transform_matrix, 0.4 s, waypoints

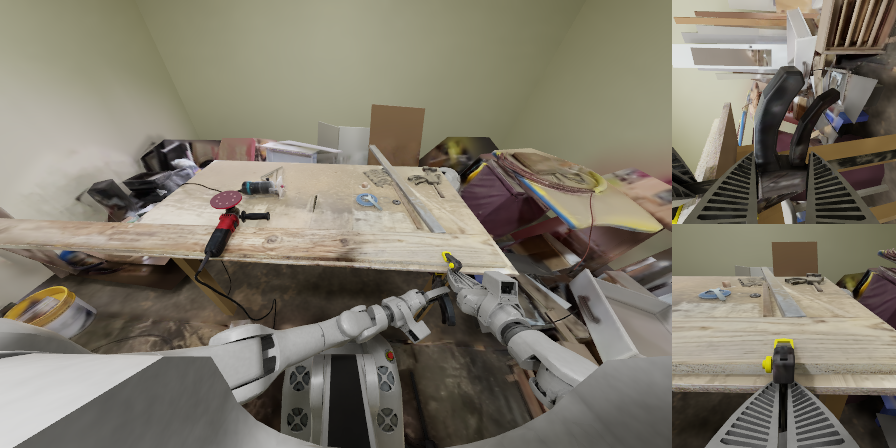R 250 -356 13, 89 -4 -45, -5 -100 0, 6. L 230 -349 -97, 38 -90 -20, 0 22 -98, 59. Base. Camera -103 27 552, 74 0 -67, 0 -100 0
right matrix: 0.450 -0.047 0.892 0.250 -0.020 -0.999 -0.043 -0.356 0.893 0.002 -0.450 0.013; gripper: 0.006
left matrix: -0.925 -0.001 0.380 0.230 -0.371 0.216 -0.903 -0.349 -0.082 -0.976 -0.200 -0.097; gripper: 0.059
base: 0.000 0.000 0.000

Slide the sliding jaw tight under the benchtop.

right matrix: 0.480 -0.053 0.876 0.243 -0.029 -0.999 -0.045 -0.357 0.877 -0.004 -0.481 -0.003; gripper: 0.000
left matrix: -0.925 -0.002 0.379 0.230 -0.371 0.217 -0.903 -0.350 -0.080 -0.976 -0.201 -0.075; gripper: 0.019
